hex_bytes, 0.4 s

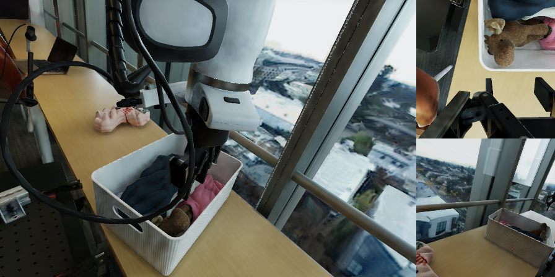R 30 275 297, 0 100 1, 49 -1 87, 53. Camera 552, 11 49 87, 98 -22 0

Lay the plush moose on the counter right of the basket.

86F811A96800800800654
